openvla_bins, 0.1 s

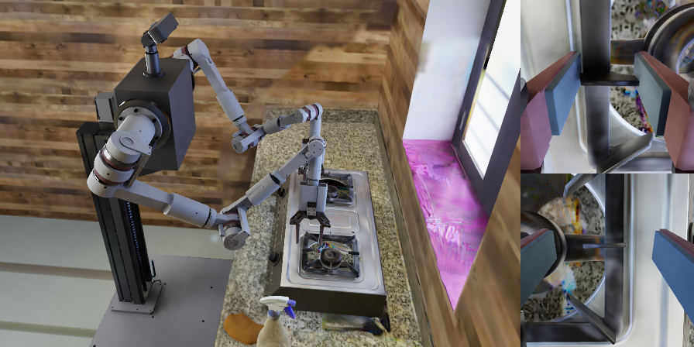R 153 215 1441, -4 96 26, -99 -7 9, 63. L 193 42 1755, -1 83 56, 99 6 -8, 36. Camera 1176, 0 -83 -56

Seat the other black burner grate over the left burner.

128 128 128 128 128 128 209 127 129 128 128 128 128 0
